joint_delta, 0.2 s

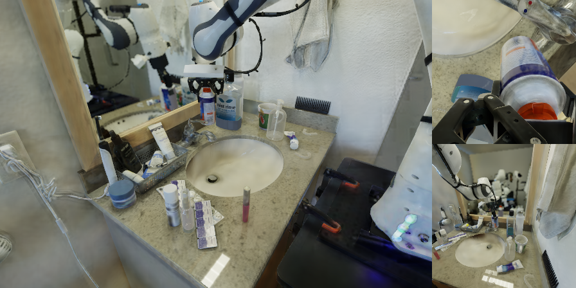R joints -3 29 0 -98 -14 134 61, 700 -69 180, 11 -17 -98, 83 55 0, 65. Camera 108 587 489, 55 -66 -50, -77 -64 -1

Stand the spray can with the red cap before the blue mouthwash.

R492484509492515481477460
